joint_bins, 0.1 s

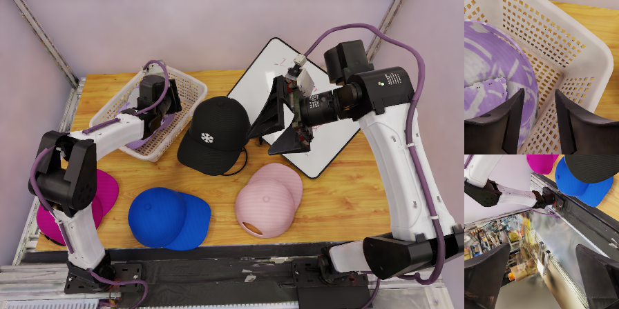R joints 11 83 102 -82 -55 24, 213 -115 368, 10 85 -51, 8 -52 -85, 85. L joints -20 114 77 9 -14 -17, 534 144 122, 88 -7 -47, 1 -99 15, 37. Camera -84 -48 847, 49 0 -87, -3 -100 -1

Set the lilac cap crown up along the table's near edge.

129 127 127 129 128 129 254 128 128 128 128 128 128 93
